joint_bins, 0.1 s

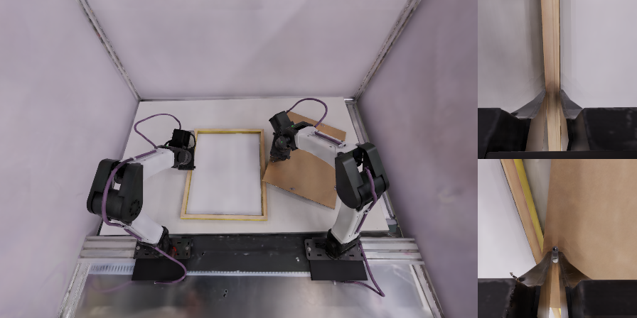R joints 26 107 75 -38 3 40, 351 -115 68, 36 10 -93, -20 -96 -18, 7. L joints -12 95 49 -17 -6 -9, 335 249 27, 48 1 -88, -2 -100 -2, 15. Camera -120 10 856, 51 3 -86, 1 -100 -3

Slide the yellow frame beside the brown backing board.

128 128 128 127 129 128 0 120 129 130 126 126 121 0
